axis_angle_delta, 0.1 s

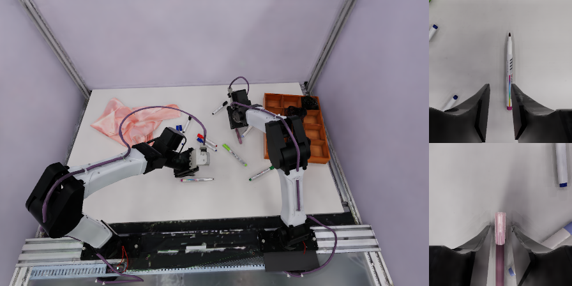R 509 -166 18, 59 11 -80, 19 -98 1, 26. L 252 21 82, 10 -66 -74, -99 -2 -12, 26. Camera -126 -48 864, 54 -2 -84, -4 -100 0

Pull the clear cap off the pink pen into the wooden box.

right position: 0.0 0.1 -0.8; rotation: -0.01 0.95 -0.30 1.7; gripper: 2.6
left rotation: 0.58 -0.54 -0.61 0.1; gripper: 2.6
